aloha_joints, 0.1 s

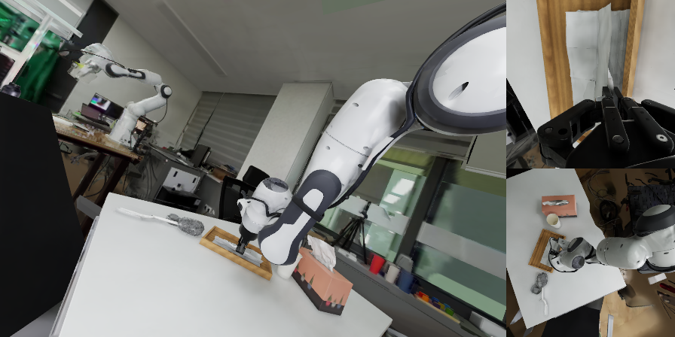R joints 42 64 -33 -96 -19 180 -16, 743 149 44, 57 -23 -79, -73 30 -61, 9. Camera 151 437 291, 95 -31 8, -32 -84 44
[0.730, 1.122, -0.571, -1.674, -0.328, 3.147, -0.280, 0.10]

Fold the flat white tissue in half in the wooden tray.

[0.728, 1.118, -0.567, -1.674, -0.328, 3.144, -0.282, 0.00]
